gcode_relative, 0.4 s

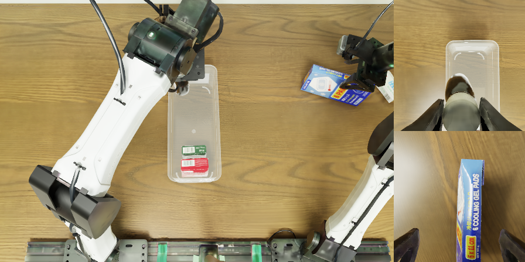R 438 -357 141, 14 39 -91, 95 -31 1, 70. L 382 68 276, 44 1 -90, 2 -100 0, 29. Camera 30 35 893, 32 -1 -95, 0 -100 1

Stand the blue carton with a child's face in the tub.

T1 G91 G1 X0.0 Y0.0 Z0.0 A0.0 B0.0 C0.0 S69.6
T2 G91 G1 X15.2 Y-18.4 Z-4.5 A-0.2 B-0.4 C-8.0 S23.4
